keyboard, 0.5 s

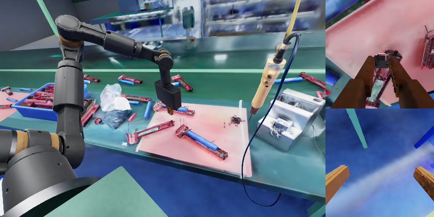R 651 785 -26, 49 75 44, 67 -1 -74, 72. L -35 484 584, -1 100 0, 58 1 -81, 15. Base. Head 46 42. Camera 554, -9 61 78, 99 15 0

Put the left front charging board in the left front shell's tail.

L> a10 f13 s31 e17 l1 x4
